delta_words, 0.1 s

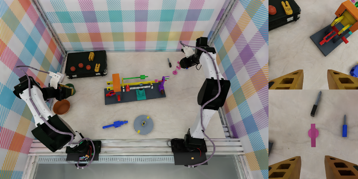R 318 798 652, -22 87 44, 89 0 45, 29. L -357 721 418, 54 64 55, 82 -26 -51, 29. Camera 960, -1 87 50, 100 1 0

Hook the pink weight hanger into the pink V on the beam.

R up 2 away 2 tipaway 0 open 1 L right 0 tipaway 0 open 1
